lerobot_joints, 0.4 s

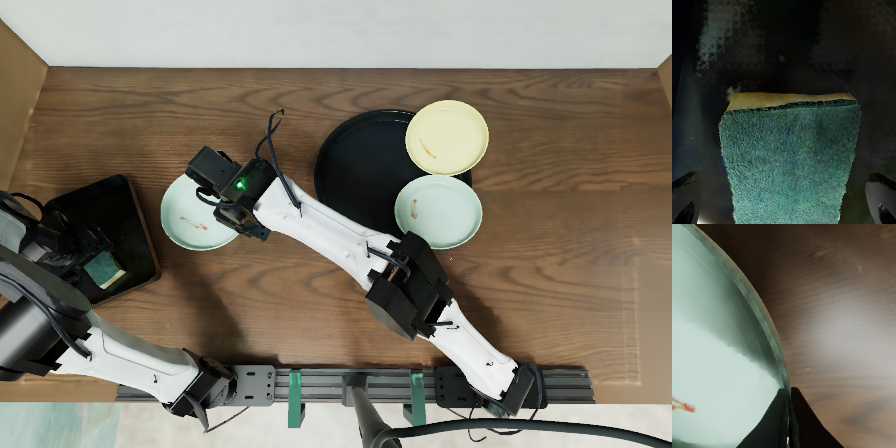R joints 56 142 133 -63 -4 80, 302 217 95, 11 28 -95, -38 -88 -30, 3. L joints 51 116 78 -50 1 5, 235 541 38, 2 2 -100, 72 -69 0, 77. Camera 63 36 787, 32 0 -95, 1 -100 0
{"right_j1.pos": 55.7, "right_j2.pos": 142.3, "right_j3.pos": 133.2, "right_j4.pos": -63.1, "right_j5.pos": -3.8, "right_j6.pos": 79.8, "right_grip.pos": 3, "left_j1.pos": 50.9, "left_j2.pos": 116.2, "left_j3.pos": 77.6, "left_j4.pos": -49.7, "left_j5.pos": 0.8, "left_j6.pos": 5.2, "left_grip.pos": 83}

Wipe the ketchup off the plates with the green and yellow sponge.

{"right_j1.pos": 55.7, "right_j2.pos": 142.3, "right_j3.pos": 133.2, "right_j4.pos": -63.1, "right_j5.pos": -3.8, "right_j6.pos": 79.8, "right_grip.pos": 0, "left_j1.pos": 51.1, "left_j2.pos": 119.0, "left_j3.pos": 77.5, "left_j4.pos": -49.6, "left_j5.pos": 0.9, "left_j6.pos": 5.3, "left_grip.pos": 34}
